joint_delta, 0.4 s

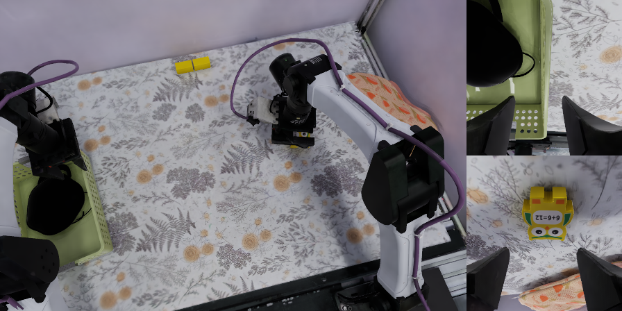R joints 11 130 110 -70 1 -60, 419 -254 60, 0 -1 -100, 95 -32 0, 74. L joints 1 140 140 -89 0 -8, 439 308 122, 4 0 -100, 16 -99 0, 49. Camera 149 -3 772, 33 -8 -94, -24 -97 0

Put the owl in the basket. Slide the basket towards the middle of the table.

R495513432592497505499 L499537456548500492499
